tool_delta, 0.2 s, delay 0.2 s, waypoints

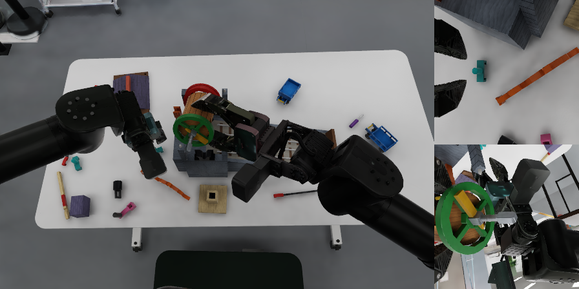R -67 563 305, -83 28 48, -9 -92 38, 64. L -214 770 330, -8 98 17, -91 0 -41, 31. Camera 860, -3 92 39, 100 4 0

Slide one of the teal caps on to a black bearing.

R469489518507501464459 L500500500500500500501
